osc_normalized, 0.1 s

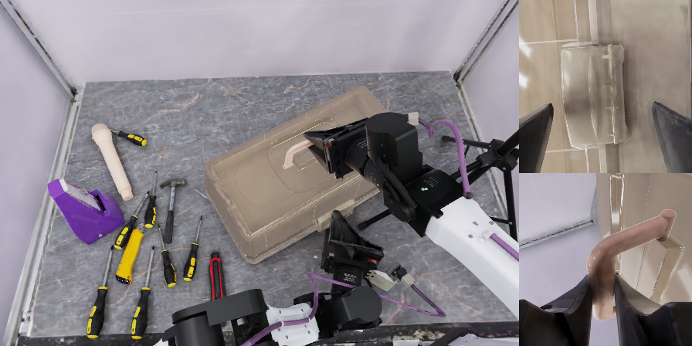R 395 -72 254, 79 36 -49, -45 -21 -87, 19. L 267 -123 104, 96 -25 -10, -10 0 -99, 88. Camera 28 37 842, 45 0 -89, -3 -100 -1

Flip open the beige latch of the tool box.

[0.000, 0.000, 0.004, 0.000, 0.000, 0.000, 1.00, 0.006, 0.004, -0.013, 0.000, 0.000, 0.000, -0.97]
